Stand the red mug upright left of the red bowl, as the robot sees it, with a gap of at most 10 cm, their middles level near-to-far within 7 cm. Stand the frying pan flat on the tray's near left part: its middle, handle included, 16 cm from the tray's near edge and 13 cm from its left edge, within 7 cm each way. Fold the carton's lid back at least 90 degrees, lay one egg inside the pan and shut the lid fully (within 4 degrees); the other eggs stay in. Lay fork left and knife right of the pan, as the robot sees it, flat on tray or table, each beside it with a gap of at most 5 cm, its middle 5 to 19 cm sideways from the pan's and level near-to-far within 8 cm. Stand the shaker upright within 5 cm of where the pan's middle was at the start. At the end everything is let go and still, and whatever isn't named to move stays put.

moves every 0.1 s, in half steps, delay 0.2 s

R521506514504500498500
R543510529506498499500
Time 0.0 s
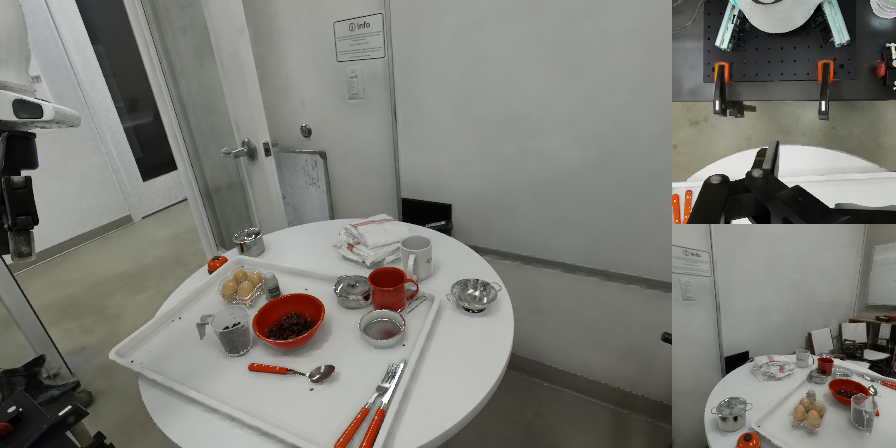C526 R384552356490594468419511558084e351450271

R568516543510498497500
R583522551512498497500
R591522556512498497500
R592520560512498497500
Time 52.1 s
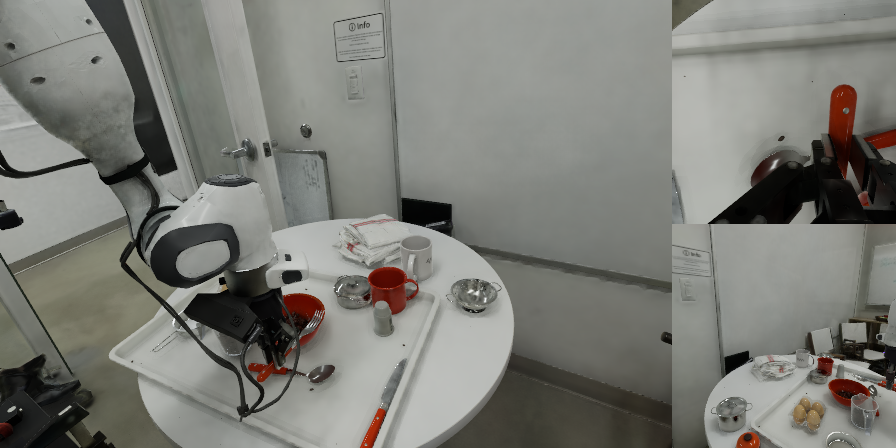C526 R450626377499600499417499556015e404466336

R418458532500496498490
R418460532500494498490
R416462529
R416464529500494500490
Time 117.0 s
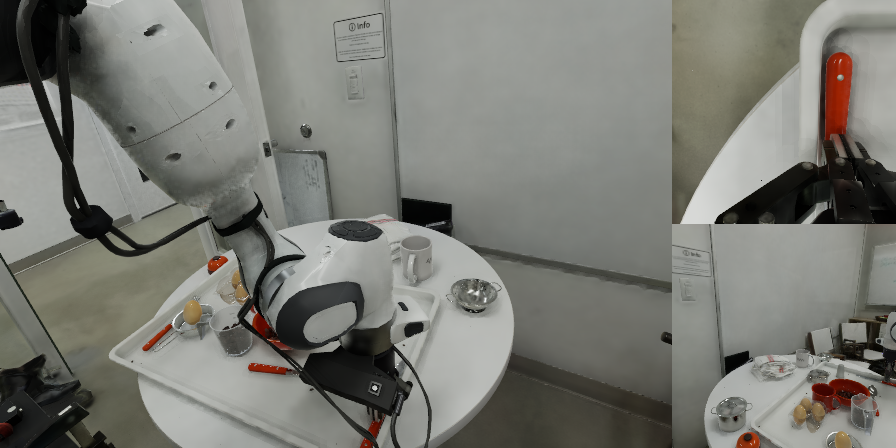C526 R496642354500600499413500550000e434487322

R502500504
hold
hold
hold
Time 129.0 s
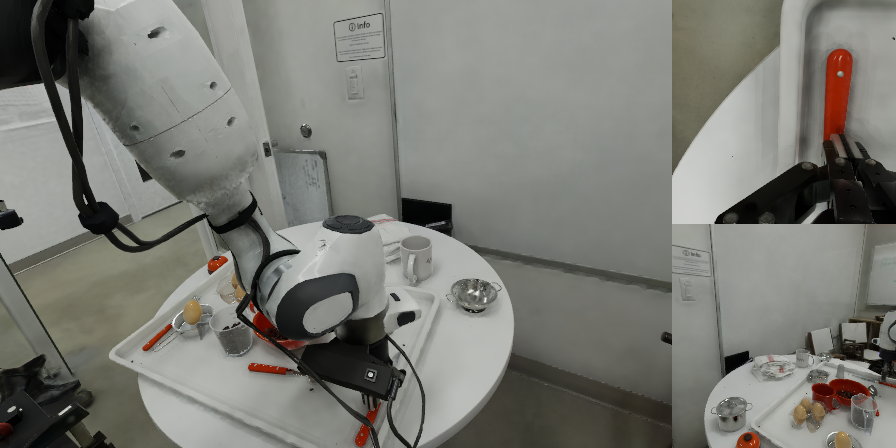C526 R494642359500600499412500547000e433487324

R506530505
R508528505
R511528507
R507530511
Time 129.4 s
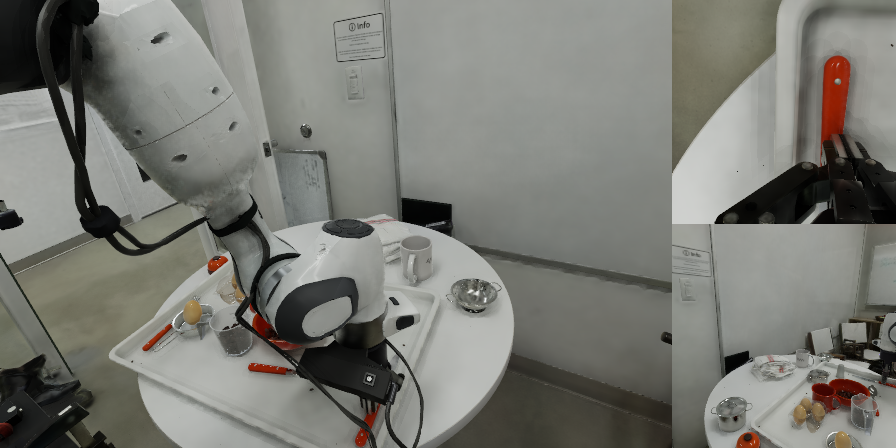C526 R493643358499600499412500547000e433487325

R502532514
R500534516
R496536520
R489536525
R483536528
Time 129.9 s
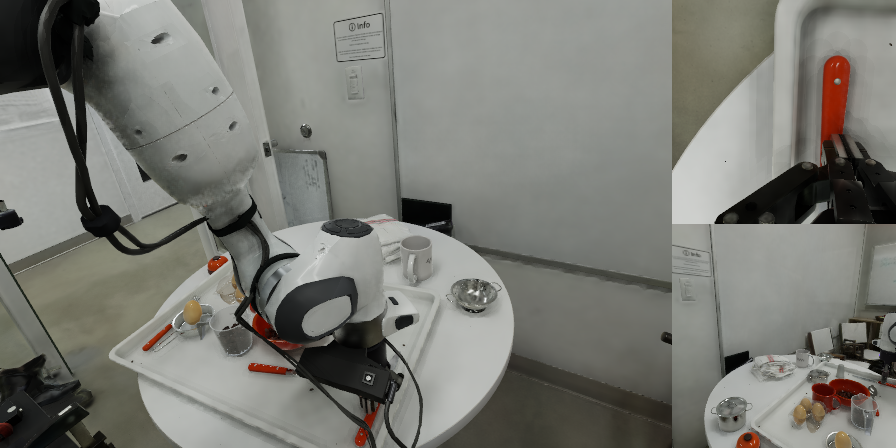C526 R493643359500600499412500547000e433487325

R479538530
R477538528
R477536526
R475532524
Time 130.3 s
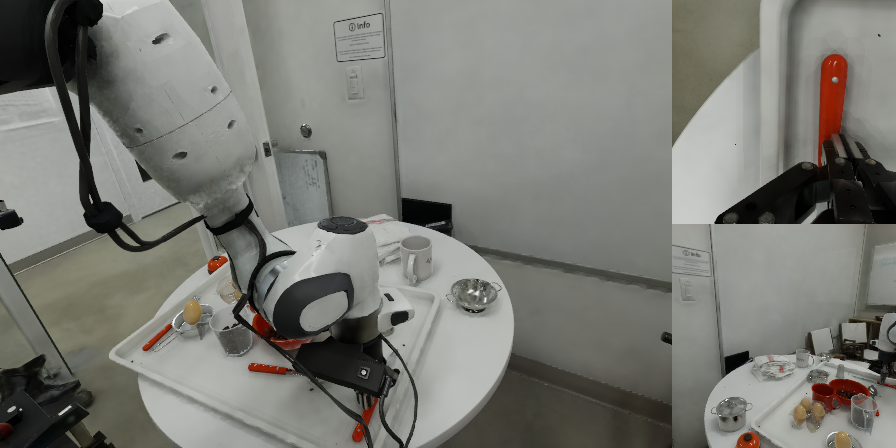C526 R491643362500600498412501547000e432488327

R482530516
R497526514
R509498507
R515472506504500496500
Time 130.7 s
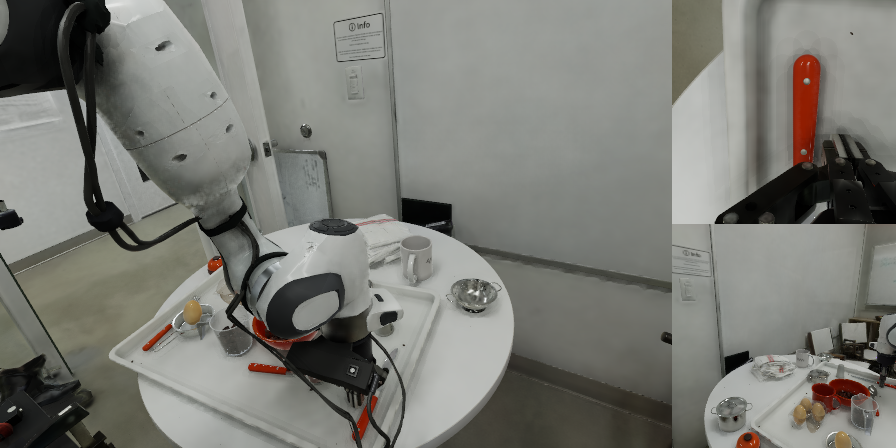C526 R487645364499600498411500546000e432487328

R514448498504500496500
R511428489
R501440476504500500535
R489460469502498502535
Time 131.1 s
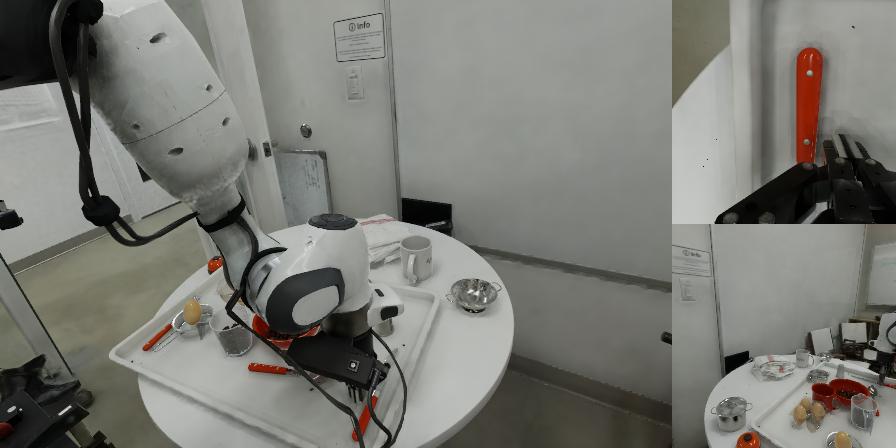C526 R490639364501600499412501547001e430484327

R483482468502498502533
R483494474504496502524
R486498482504496502515
R491496487504496500506
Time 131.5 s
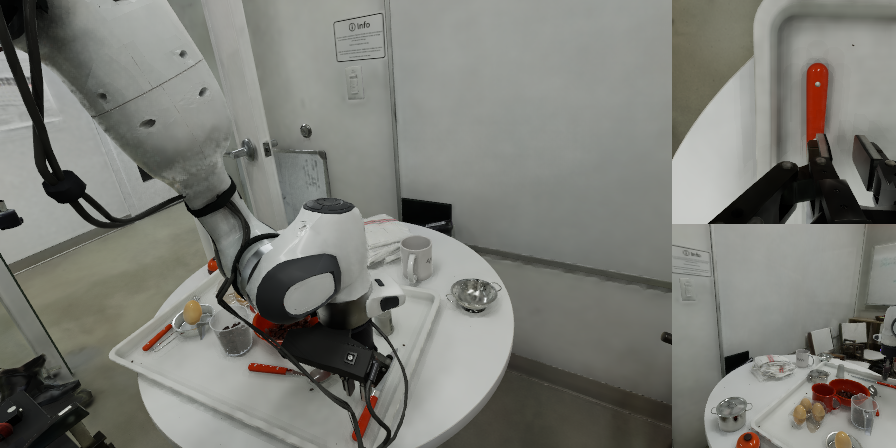C526 R488635359500600498412501548030e428480324

R495494491504496498500
R495492491504496498500
R497494492506496499500
R500496496506494499500
